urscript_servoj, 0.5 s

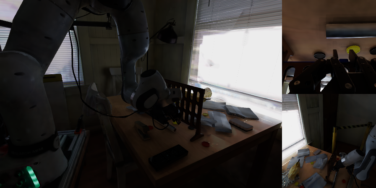R joints 20 33 1 -138 -2 206 -1, 563 227 39, 52 23 -82, -41 91 0, 29. Camera 260 -430 422, 15 94 -31, 99 -16 0
servoj([0.3502, 0.5801, 0.0119, -2.4089, -0.0333, 3.5964, -0.0120])
rq_move(170)

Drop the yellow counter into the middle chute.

servoj([0.5211, 0.1606, -0.1294, -2.5325, 0.0176, 3.1709, 0.0060])
rq_move(133)
